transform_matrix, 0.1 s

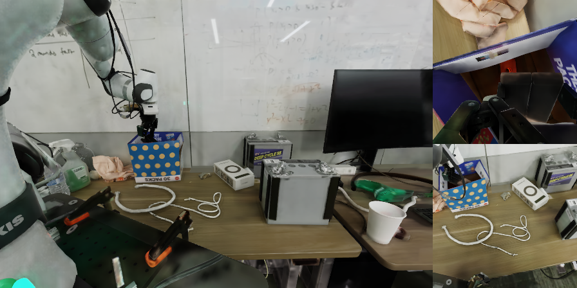R 644 457 230, 10 28 -95, 98 16 15, 63. Camera -10 -283 492, 85 43 -31, 44 -90 -1
matrix: -0.190 0.977 0.101 0.644 0.948 0.155 0.279 0.457 0.257 0.149 -0.955 0.230; gripper: 0.063

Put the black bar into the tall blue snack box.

matrix: -0.083 0.989 0.120 0.656 0.962 0.048 0.268 0.463 0.259 0.138 -0.956 0.184; gripper: 0.024
